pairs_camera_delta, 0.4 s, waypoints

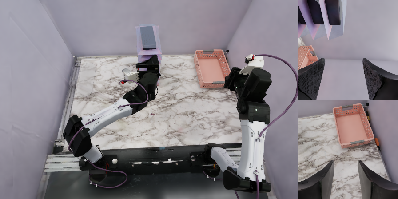R 377 -101 736, 14 -68 72, 99 14 -6, 43. L 20 -173 777, -7 -85 52, -1 -52 -86, 68. Camera 959, 1 -49 -87

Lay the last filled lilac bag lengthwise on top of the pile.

R: position x=+0 y=+0 z=+0 rotation rx=-0.1 ry=+0.0 rz=+0.0 grip=-1 | L: position x=-5 y=+5 z=-2 rotation rx=-1.0 ry=-1.3 rz=+0.6 grip=+1
